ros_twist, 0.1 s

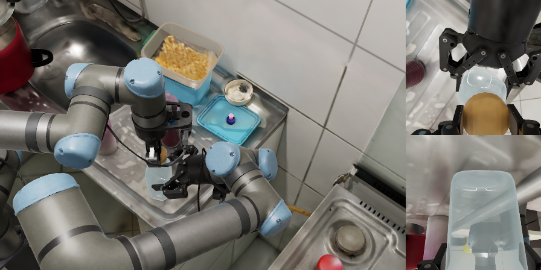R 379 -54 191, -44 74 -50, -86 -51 0, 77. L 382 -57 290, 2 -1 -100, -75 -66 0, 49. Camera -10 -562 1355, 40 36 -84, 67 -74 0

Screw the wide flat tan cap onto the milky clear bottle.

right_twist: {linear: {x: 0.000, y: 0.000, z: 0.000}, angular: {x: 0.00, y: 0.00, z: 0.00}}
right_gripper: {position: 0.036}
left_twist: {linear: {x: 0.000, y: 0.000, z: 0.000}, angular: {x: 0.00, y: 0.00, z: 0.00}}
left_gripper: {position: 0.008}
